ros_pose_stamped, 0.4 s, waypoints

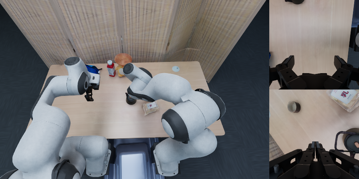R 488 -74 220, 31 -27 -91, -68 60 -41, 3. L 333 260 319, 1 -2 -100, -100 -2 -1, 85. Camera -91 -22 1100, 50 0 -86, -1 -100 0
right_pose: {position: {x: 0.4884, y: -0.0743, z: 0.2202}, orientation: {x: -0.403, y: 0.891, z: -0.191, w: 0.088}}
right_gripper: {position: 0.0027}
left_pose: {position: {x: 0.3326, y: 0.2596, z: 0.3185}, orientation: {x: 0.713, y: -0.701, z: 0.007, w: 0.004}}
left_gripper: {position: 0.0850}

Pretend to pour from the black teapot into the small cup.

right_pose: {position: {x: 0.4868, y: -0.0542, z: 0.1850}, orientation: {x: -0.395, y: 0.911, z: -0.109, w: 0.049}}
right_gripper: {position: 0.0315}
